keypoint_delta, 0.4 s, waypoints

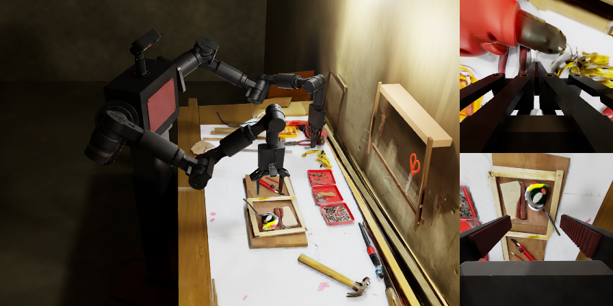R 153 1109 1350, 0 100 0, -98 0 -19, 85. L 426 1245 1894, 1 100 0, 37 0 -93, 0. Camera 1265, 0 56 83, 100 0 0

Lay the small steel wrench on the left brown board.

R500500500504500501496500499 L501499491499501500499501500
